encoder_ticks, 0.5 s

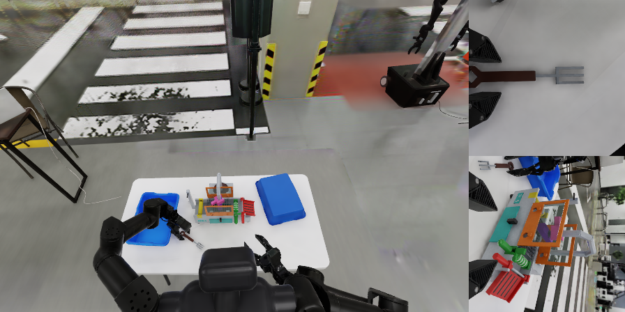R joints 39 -71 23 -144 -31 -6 -29, 297 -109 209, 81 50 -32, 52 -85 1, 59. L joints -80 49 -114 -76 5 -14 -57, 413 251 17, -16 -20 -97, -79 61 1, 37. Camera -77 -35 1304, 64 -1 -77, -5 -100 -2
2486,1245,2309,408,1690,1985,1718,59,1133,2604,753,1185,2107,1892,1404,37

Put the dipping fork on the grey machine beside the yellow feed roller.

2486,1245,2309,408,1690,1985,1718,59,1133,2607,753,1171,2104,1909,1408,0
